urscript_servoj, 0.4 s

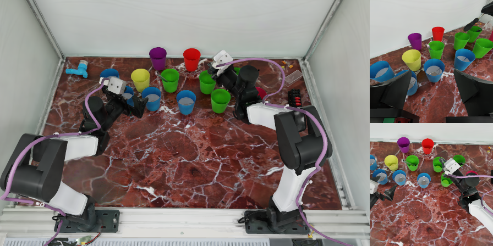R joints 18 105 58 50 -19 -22, 501 -98 221, 80 60 4, -55 74 -39, 3. L joints -12 87 29 56 17 0, 402 170 174, 87 -49 -3, -49 -87 1, 90. Camera -170 -6 923, 52 0 -86, 1 -100 1
servoj([0.3137, 1.8364, 1.0062, 0.8786, -0.3389, -0.3817]) # right
rq_move(247) # right
servoj([-0.2125, 1.5192, 0.5050, 0.9793, 0.3049, 0.0074]) # left
rq_move(0) # left

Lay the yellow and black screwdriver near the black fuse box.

servoj([0.2849, 1.7603, 1.0174, 0.6320, -0.3808, -0.4394]) # right
rq_move(255) # right
